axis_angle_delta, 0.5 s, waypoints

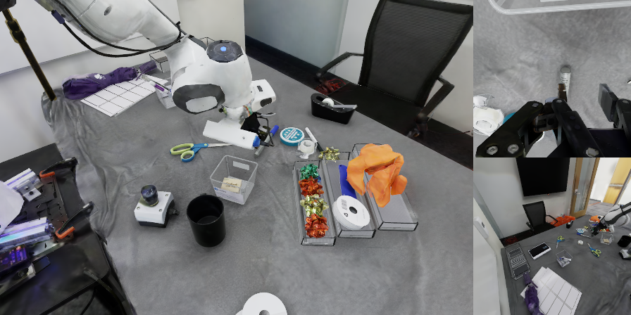R 662 -182 64, 30 16 -94, -44 90 2, 40. Camera 265 -721 617, 40 62 -68, 82 -58 -5

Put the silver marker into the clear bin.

position: 2.6 0.5 0.6; rotation: 0.15 -0.98 0.16 2.9; gripper: 4.0
